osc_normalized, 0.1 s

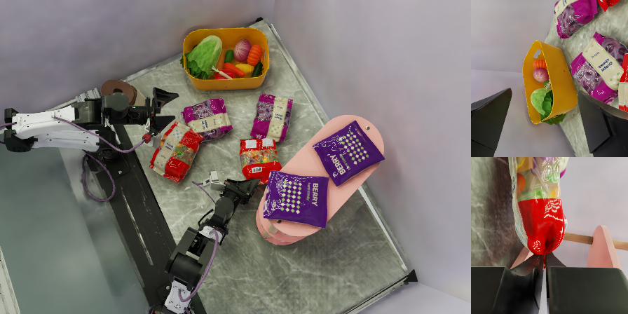R 419 -39 75, 80 56 -22, 18 12 98, 3. L 267 249 254, 90 -30 -31, -40 -33 -85, 84. Camera 220 -285 1372, 13 26 -96, 90 -45 0

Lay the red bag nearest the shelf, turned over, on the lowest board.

[-0.063, 0.023, 0.037, -0.004, -0.002, 0.007, 1.00, 0.000, 0.000, 0.000, 0.000, 0.000, 0.000, -1.00]
